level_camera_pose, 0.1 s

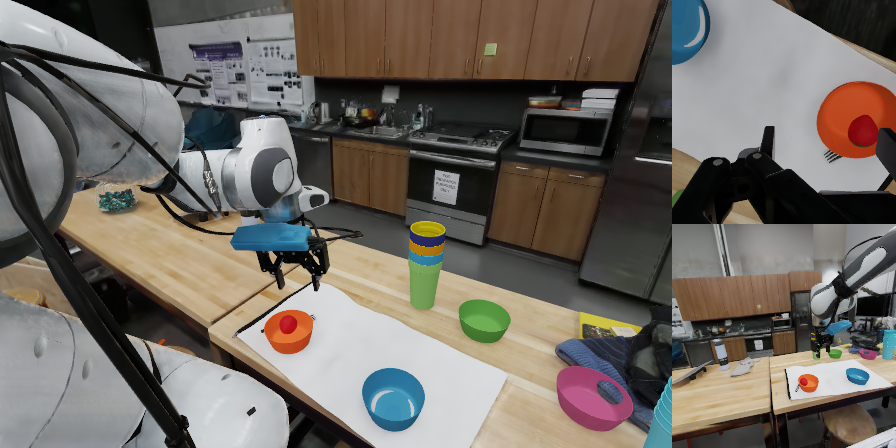R -95 433 610, 9 100 0, -96 9 26, 75. Camera 647, -2 43 90, 100 4 0
R476608402509600500404509526075

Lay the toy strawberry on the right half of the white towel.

R472618410505600500400505509054
